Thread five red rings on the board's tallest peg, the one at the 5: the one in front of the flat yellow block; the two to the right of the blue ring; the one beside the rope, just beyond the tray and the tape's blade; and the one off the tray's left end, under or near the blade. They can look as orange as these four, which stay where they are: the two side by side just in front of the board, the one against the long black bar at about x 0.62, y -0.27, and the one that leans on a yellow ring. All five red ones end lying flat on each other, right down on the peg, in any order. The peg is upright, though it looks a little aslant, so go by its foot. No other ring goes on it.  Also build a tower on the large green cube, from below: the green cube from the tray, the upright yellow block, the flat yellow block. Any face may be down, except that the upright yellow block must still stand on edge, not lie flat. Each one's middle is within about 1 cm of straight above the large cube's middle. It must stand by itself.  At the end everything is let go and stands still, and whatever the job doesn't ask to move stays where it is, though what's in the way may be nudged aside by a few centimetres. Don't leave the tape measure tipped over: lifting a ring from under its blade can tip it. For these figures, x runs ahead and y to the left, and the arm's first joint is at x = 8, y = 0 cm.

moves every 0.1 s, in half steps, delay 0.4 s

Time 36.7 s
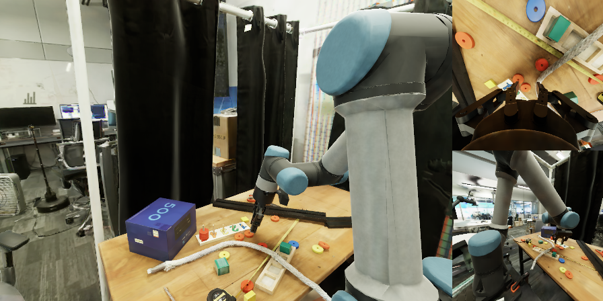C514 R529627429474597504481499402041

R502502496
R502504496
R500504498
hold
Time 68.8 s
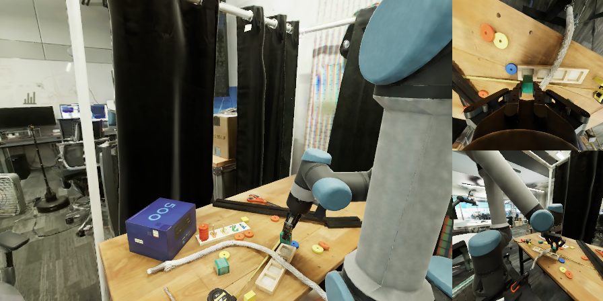C514 R546623413478597513449499414022

R311512421498422500490
R343514423498436500490
R398510443498458500490
R453506472500480500490
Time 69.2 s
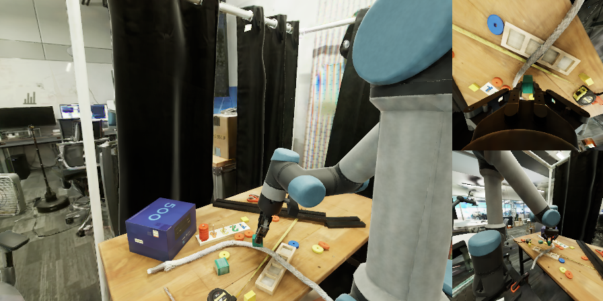C514 R515623406474597502492500400022

R488502491
hold
hold
hold
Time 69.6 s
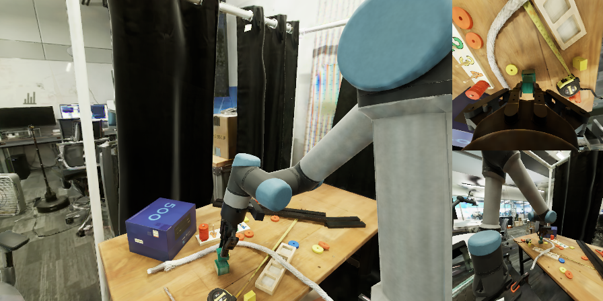C514 R493625396475597493523499403022

R502508498
R502514498
R504518500
R504514500
R504508500
R502504498
R502504498
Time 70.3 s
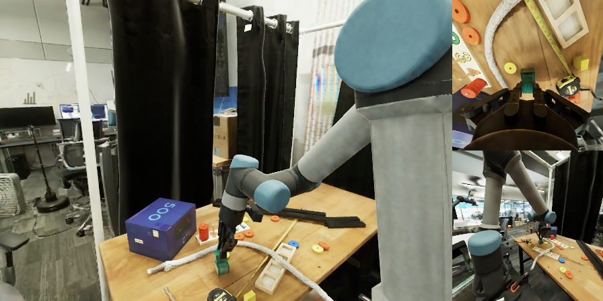C514 R493627396475597493523499403022

R502504498
R502502500500500500514
R500500500500500500511
R500500500500500500511
hold
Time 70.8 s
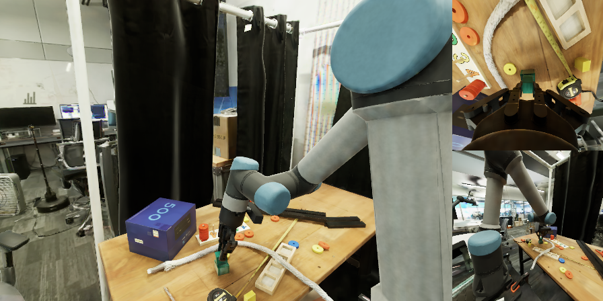C514 R494628396475597493523499403022

R500488500
R500476500
R500466500
R498464502
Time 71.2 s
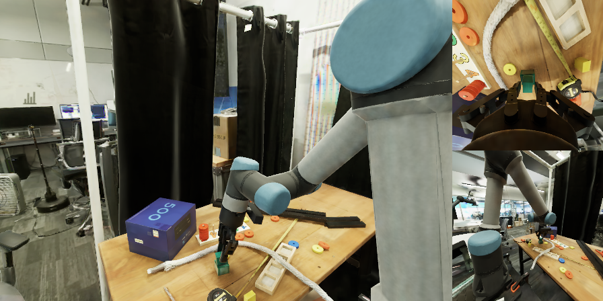C514 R494628396475597493523499403033

R498474504
R498484504
R498494504
R498494504
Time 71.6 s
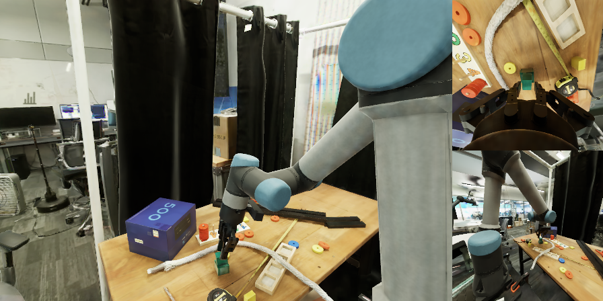C514 R494624395475597493523499403033

R498494502
R498494502
R498496502
hold
R509498488500496500500
R532498453500484500500
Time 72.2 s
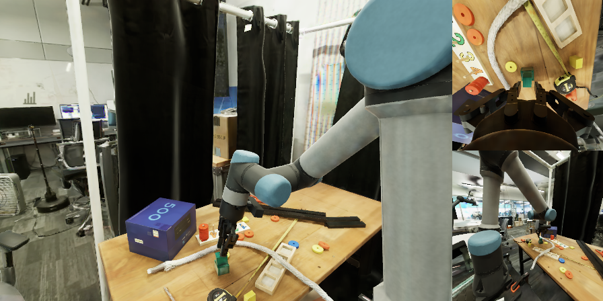C514 R494622395475597493523499403033

R562498411500468500500
R584504378500456500500
R588510368500454500500
R578516379500458500500
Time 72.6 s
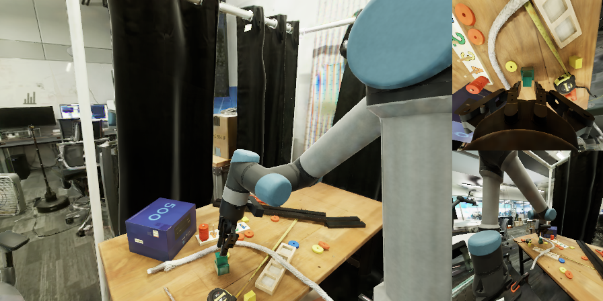C514 R495622393475597492526499403033

R554514414500472500500
R526508459498486500500
R509504488
hold
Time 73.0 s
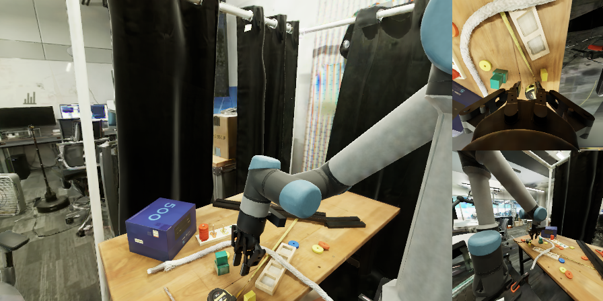C514 R510623371478597486551500414033

R502502498
R502502496
R502502496
R500502498
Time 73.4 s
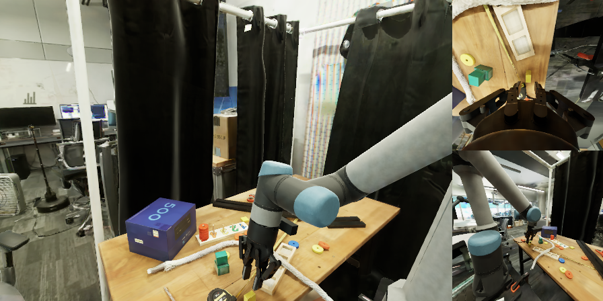C514 R513623366479597485557499418033

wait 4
R498522500
R498560496
R500576492
R502550492
R500516496
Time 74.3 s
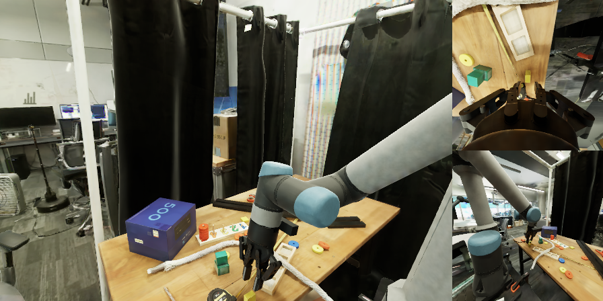C514 R513624366479597484556499417033

hold
hold
hold
hold
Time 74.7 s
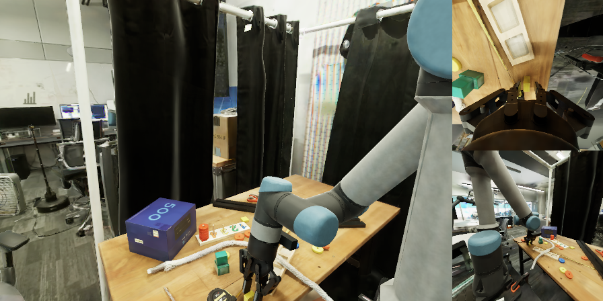C514 R513634365479597484556499417033

R500500500500500500474
R500500500500500500474
R500500500500500500474
R500500500500500500488
R500500500500500500492
R500500500500500500492
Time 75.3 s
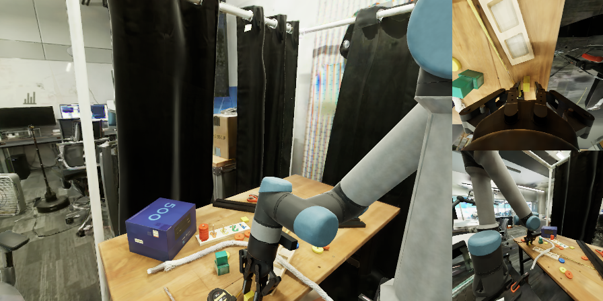C514 R513634365479597484556499417018

R500488500500500500492
R500476500
R500466502
R500464502
R498468502
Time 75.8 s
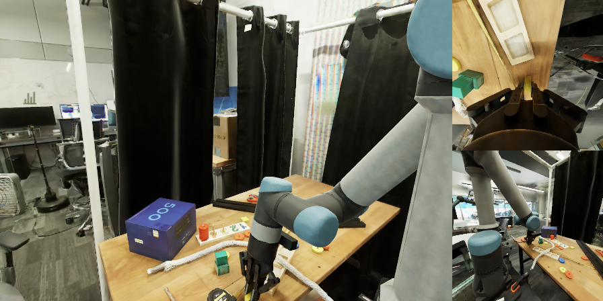C514 R513633365479597484556499417014

R498466504
R498466504
R498462504
R498464504
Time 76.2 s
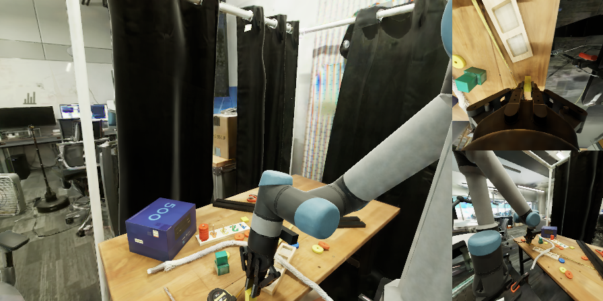C514 R513628365479597484556498417014

R498466504
R500478504
R500490504
R500496504
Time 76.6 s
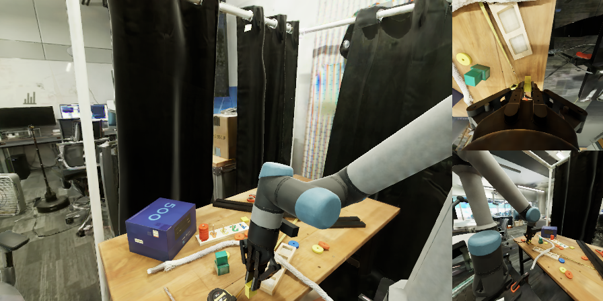C514 R513622365479596484556498417014

R498496504
R498496502
R498496504
R500498502
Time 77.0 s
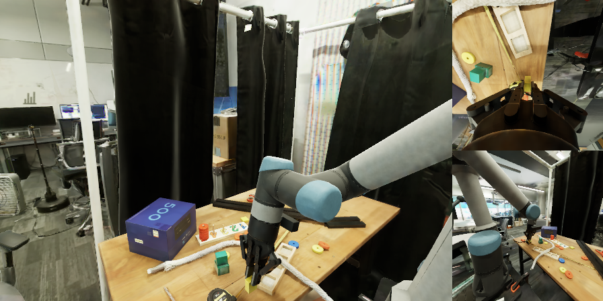C514 R513620365479597484556499417014

R489494520
R461484564
R429476619
R407478654
R409490648
R433500607
R468504549
R492502510
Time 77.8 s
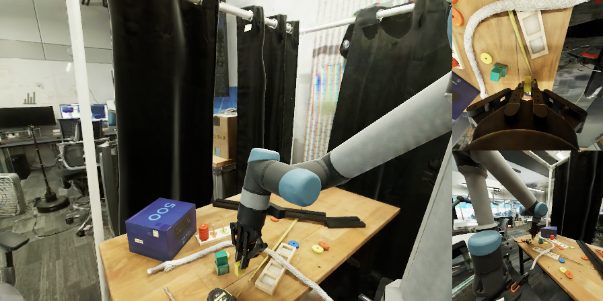C514 R503616383479597485556499417014

hold
hold
hold
R498510498
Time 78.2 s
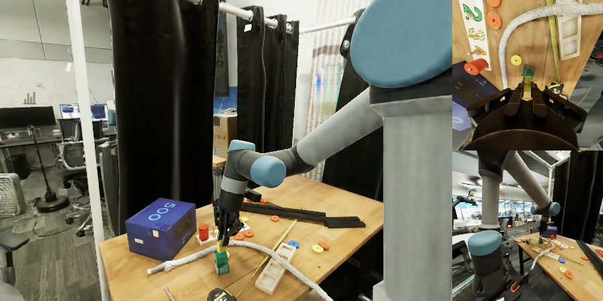C514 R494616396479597485556499417014

R500516500
R500520500
R500512498
R500508498
R502504498
R502504498
R502504498500500500524
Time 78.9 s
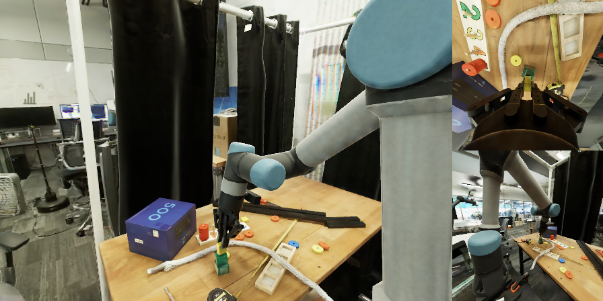C514 R494618396479597485556499417014

R502504498500500500524
R502502498500500500524
R500500500500500500515
R500488500
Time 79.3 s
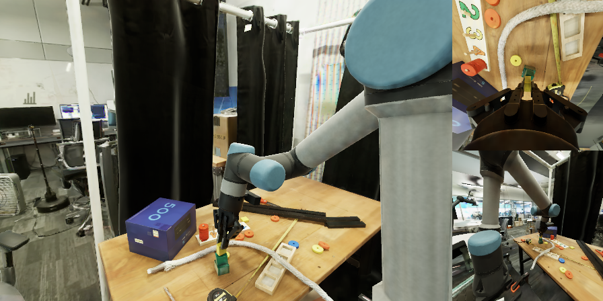C514 R494618396479597485556499417014

R500476500
R500466500
R500464502
R498462504
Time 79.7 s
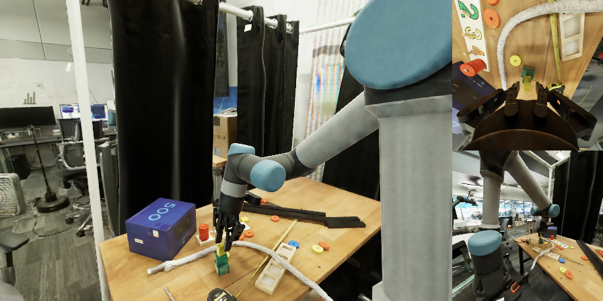C514 R494618396479597484556499417038

R498472504
R498484504
R498492504
R498494504
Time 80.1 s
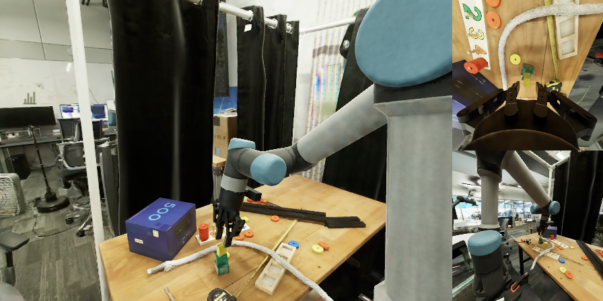C514 R495613395479597484556498417038

R498494502
hold
hold
hold
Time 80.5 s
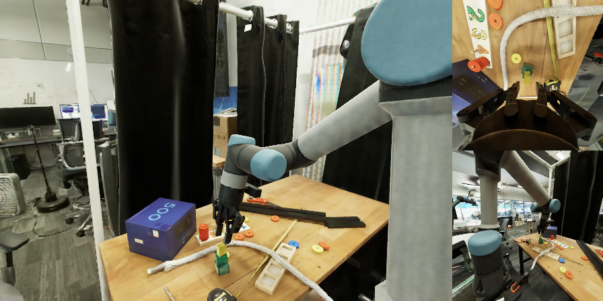C514 R494611396479597484556499417038

R503502532500504500500
R515514615500512500500
R540534720500520500500
R579560796500528500500
R563546705500520500500
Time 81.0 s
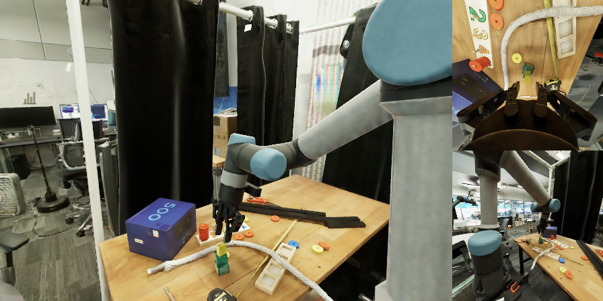C514 R494611397479597485556499417038

R585558694498520500500
R596562677498518500500
R606568683500518500500
R556536581500508500500
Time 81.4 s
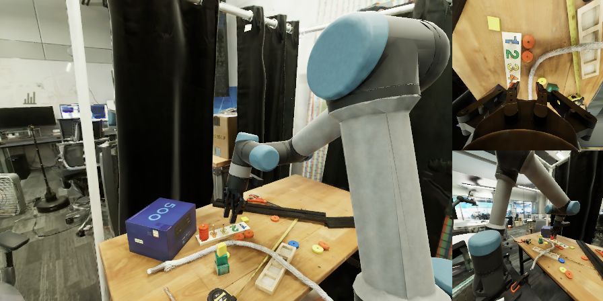C514 R505618440477597488543500410038

R517514519
R502504500
R502504500
R502504500
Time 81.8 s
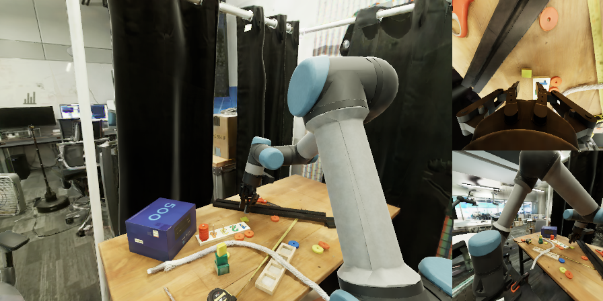C514 R519627465475596491535500406038

R502504500
R500504498
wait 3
R500522500
R500564498500504500500
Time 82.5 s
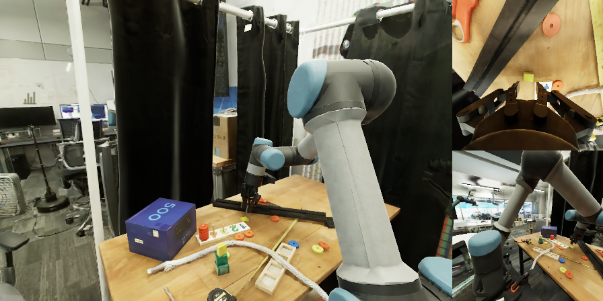C514 R519627465475596490536499407038

R500580498
R502554496
R500516498
hold
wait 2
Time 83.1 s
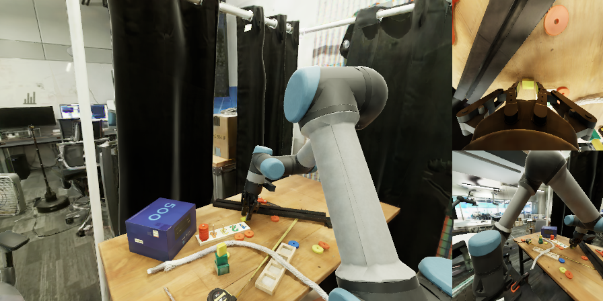C514 R519638465475596491534500406038

R500500498500500500481
R500500498500500500481
R500500500500500500481
R500498500500500500493
R500498500500500500493
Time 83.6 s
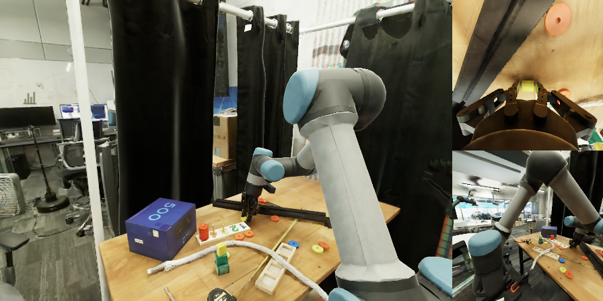C514 R519638465475596490534499406038

R500498500500500500493
R500488500
R500476500
R500464500
R500462502
R500460504
R500462506
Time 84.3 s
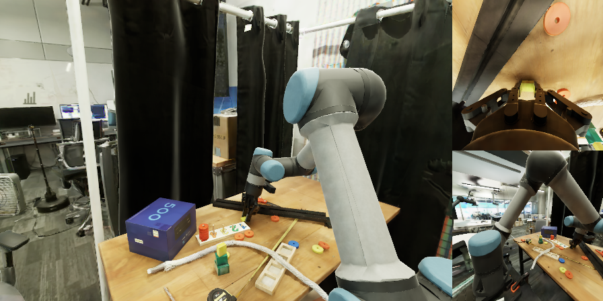C514 R519637464475596490534499406027

R500468506
R500468504
R500466504
R500460504
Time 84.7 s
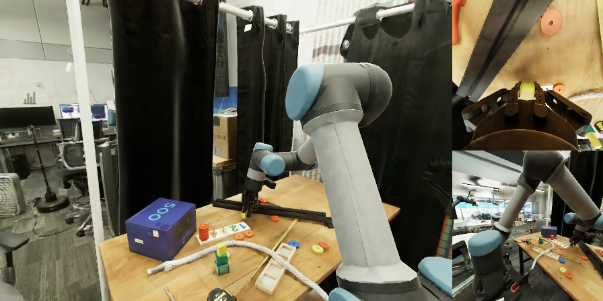C514 R519631464475596490534499406027

R500460506
R500458504
R500460506
R500468504
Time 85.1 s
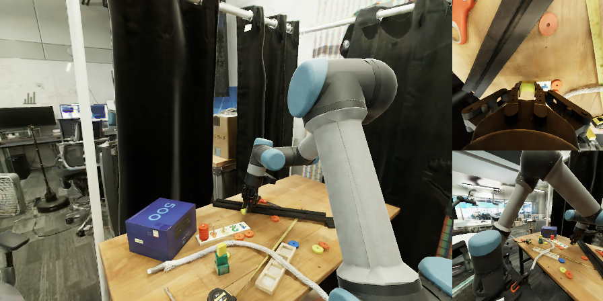C514 R519626464476596490534499406027

R500480506
R500490504
R500492504
R500494504
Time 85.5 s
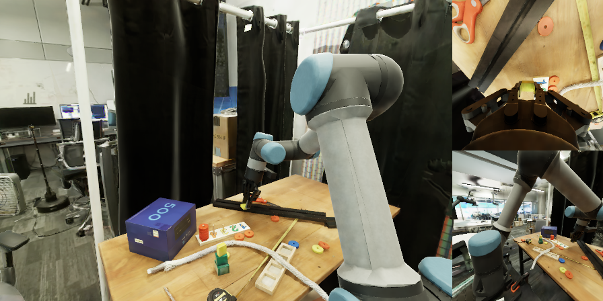C514 R519620464476596490534499406027

R500494504
R500494504
R500496502
hold
R481492473
R437478399
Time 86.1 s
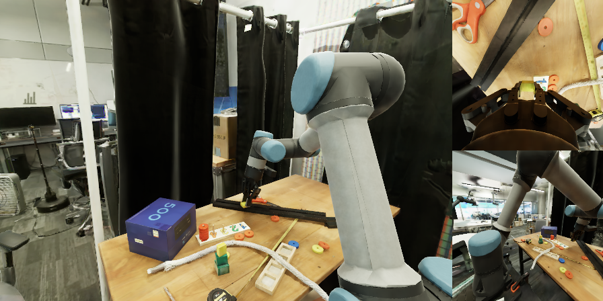C514 R519619465475596490534499406027

R391464299
R375462218
R421478300
R443488297
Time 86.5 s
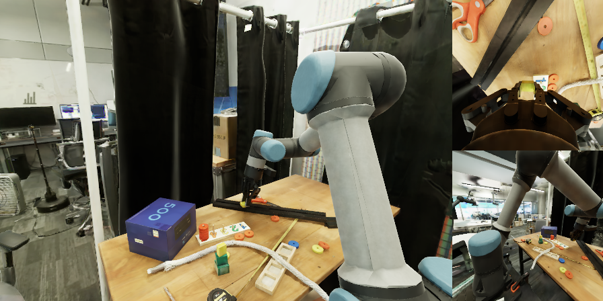C514 R516618459475596490534499406027

R463494308
R467496298
R490500405
R499504474
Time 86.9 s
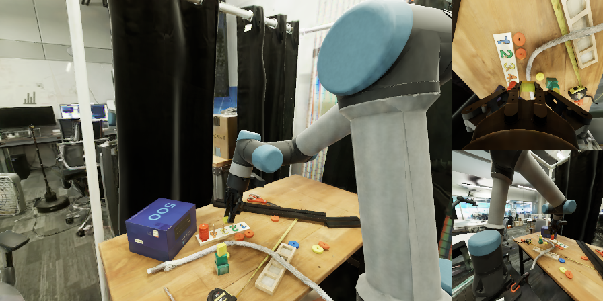C514 R499613422475596491534500406027

R502504496
R500504496
R500504496
R500504496
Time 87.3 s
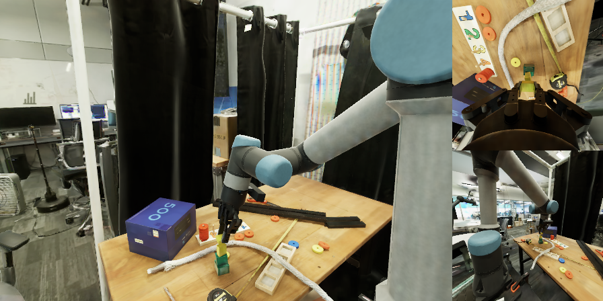C514 R495612396475596491534500406027

R502504498
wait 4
R500506500
R500516500
R500520500
R500514500
R500504500
hold
hold
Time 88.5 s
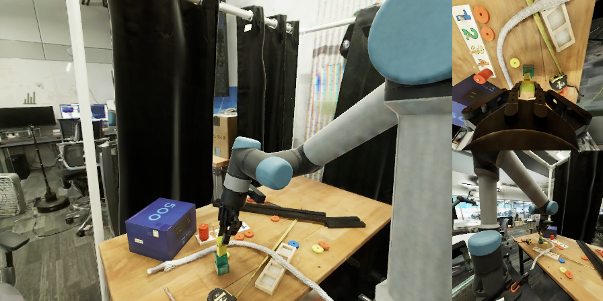C514 R495614396475596491534499406027

hold
R500500500500500500514
R500500500500500500511
R500500500500500500511
hold
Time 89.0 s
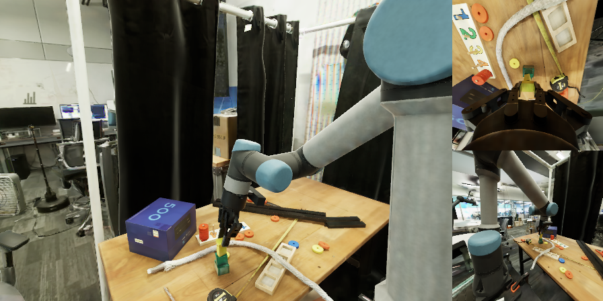C514 R495615396475596491534499406027

R500488500500500500523
R500476500500500500524
R500466500500500500523
R498464502500500500512
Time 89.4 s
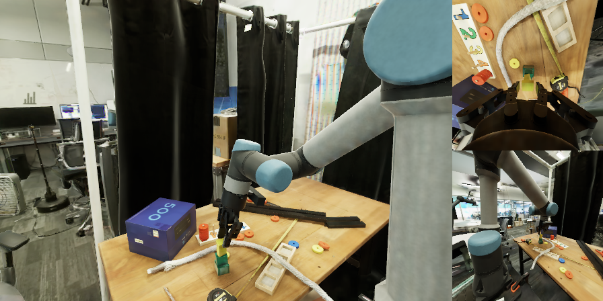C514 R495615396475596491534499406038

R498470502
R498468504502500500524
R498466504502500500524
R498460504502500500523
